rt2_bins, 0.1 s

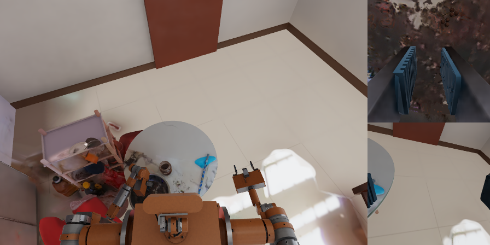R 391 -382 258, 94 2 -35, 13 -95 29, 88. L 331 225 53, -15 -14 -98, -98 14 13, 20. Camera -81 -42 1470, 55 1 -83, -3 -100 -2

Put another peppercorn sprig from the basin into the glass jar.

0 128 128 128 128 128 128 0 124 131 125 125 127 121 201
